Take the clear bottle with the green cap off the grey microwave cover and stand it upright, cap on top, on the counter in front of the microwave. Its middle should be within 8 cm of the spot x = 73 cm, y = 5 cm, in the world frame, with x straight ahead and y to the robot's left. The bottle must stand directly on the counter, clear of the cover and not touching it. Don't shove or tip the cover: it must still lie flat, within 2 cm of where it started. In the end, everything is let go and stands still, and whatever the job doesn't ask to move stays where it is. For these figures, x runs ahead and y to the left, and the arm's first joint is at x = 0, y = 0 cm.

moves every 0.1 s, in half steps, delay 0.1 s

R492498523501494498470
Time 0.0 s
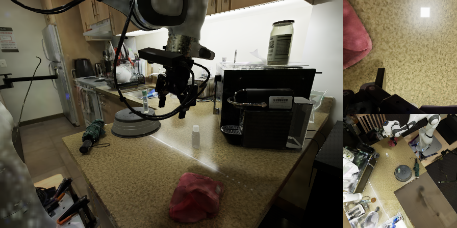C520 R497544373479598501433485573088e402453329

R484494543502488496470
R465488590503474495473
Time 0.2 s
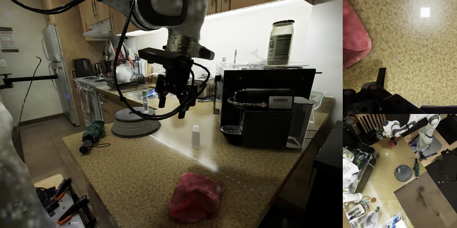C520 R497544374479598500433485573080e402453329

R452484628504462491483
R443478652507456490493
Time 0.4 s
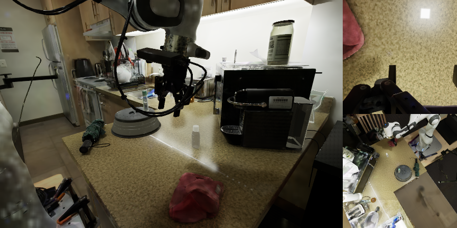C520 R494544380480598499428486568062e401453330

R439474661508452488500
R440474659509452489500
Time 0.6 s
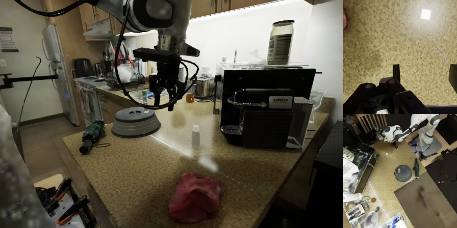C520 R490543392483599497420488559058e401453331

R442476658509452491500
R444482659509452491500
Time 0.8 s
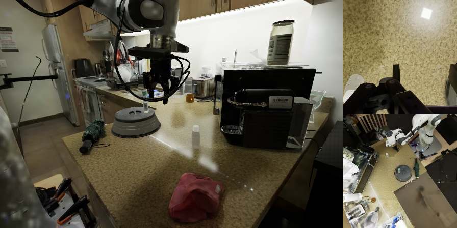C520 R483541407488599497412491546058e400453333

R449488664508452493500
R450496666508452493500
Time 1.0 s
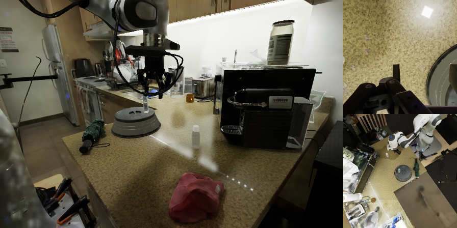C520 R479539415490599497408492537058e400453335

R451500669507452494500
R453502670505452494500
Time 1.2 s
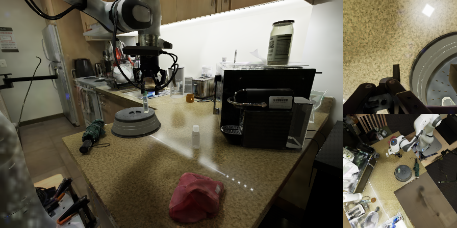C520 R475539427493600497404494526058e402453339

R453502670505452494500
R461502652505458494500
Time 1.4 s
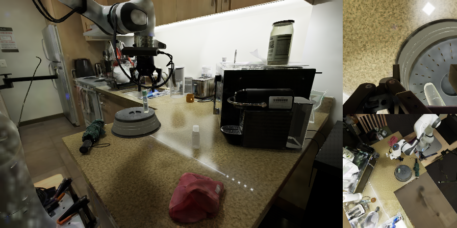C520 R469539440495600498401496514058e403454343

R472502632503462493500
R488500593501472494500
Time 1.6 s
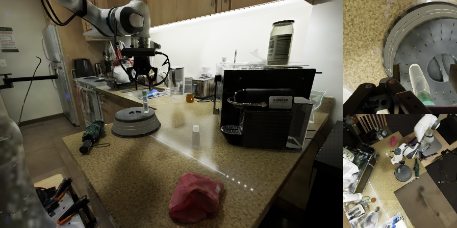C520 R465539451497600499400497503058e405455349

R500500566501480494500
R508498539500488496500
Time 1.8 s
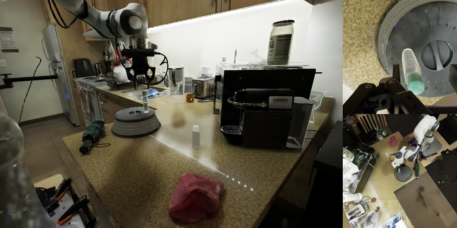C520 R462539458498600500400498497058e407456353

R512498521500492496500
R513498510499494497500
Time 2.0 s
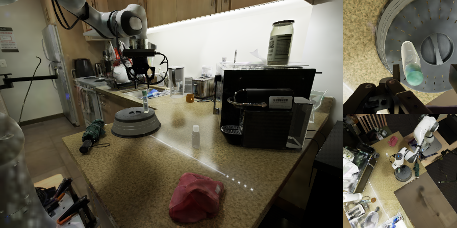C520 R462539461498600500400498494058e407457354

R511498505
R510500502
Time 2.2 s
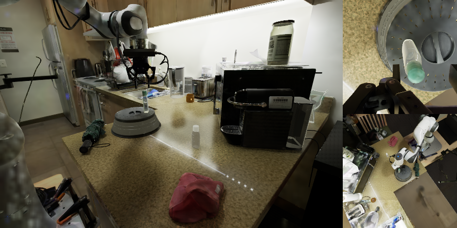C520 R462539461498600501400498493058e408457355

R510500502
R508500502
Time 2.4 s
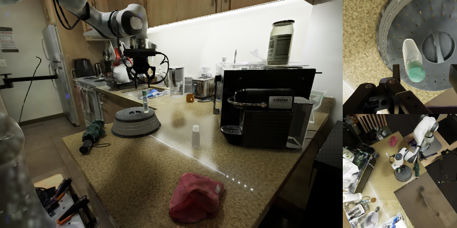C520 R463539461499600501400499493058e408457355

R506500501
hold
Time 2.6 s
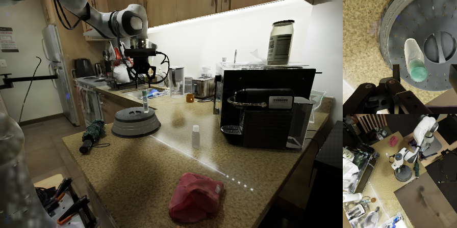C520 R463539462499600500400499492058e408457355

hold
hold
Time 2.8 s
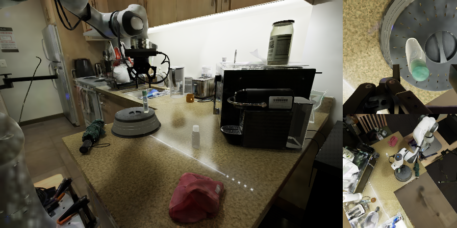C520 R464539462500600500400500492058e408457356

R499500497
R499500497
R499500497
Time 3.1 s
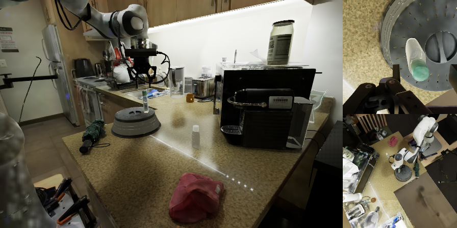C520 R464539462499600500400499492058e408457356

hold
hold
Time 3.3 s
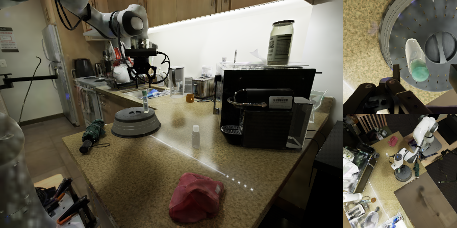C520 R464539462499600500400499492058e408457356

hold
R500520509500504500500
R501540518
R502568521501508498500
R501588522501510498500
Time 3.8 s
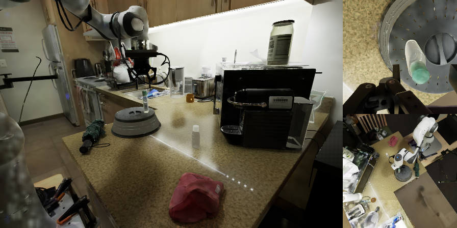C520 R464541462499600499400499492058e409458357

R498578519503510497500
R495572511503510497500
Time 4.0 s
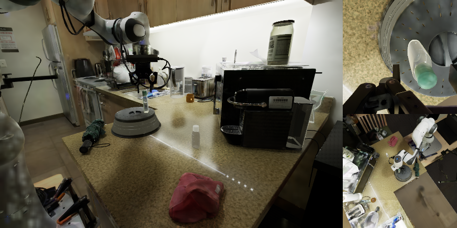C520 R464547463498600498400498493058e410459359

R495560506503510497500
R494544504503510497460
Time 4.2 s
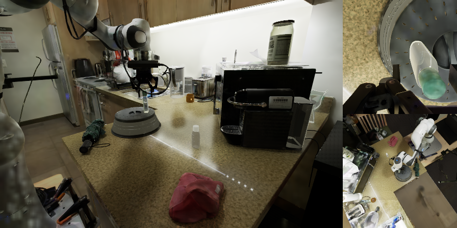C520 R465553464498600498400498495058e411460361

R494532504503508497460
R495518502503506497460
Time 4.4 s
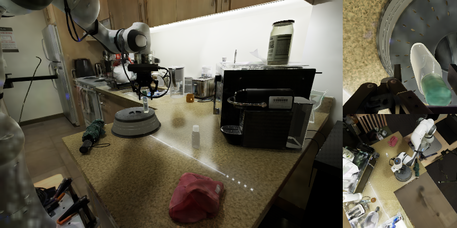C520 R465556464498600498400498496051e412460362

R495510502504506495460
R493506501504506495464
